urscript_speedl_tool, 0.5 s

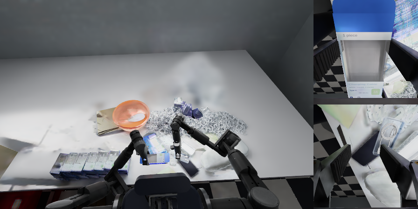R 158 1130 508, 16 98 -13, 20 9 98, 49. L -69 1099 473, 17 98 -1, 2 0 100, 69. Camera 1280, -1 74 67, 100 1 0

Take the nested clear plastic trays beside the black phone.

speedl(in_tool([-0.024, 0.114, 0.167, -0.15, 0.38, 0.36]), a=5) # right
rq_move(80) # right
speedl(in_tool([0.000, 0.000, 0.000, 0.00, 0.00, 0.00]), a=5) # left
rq_move(41) # left
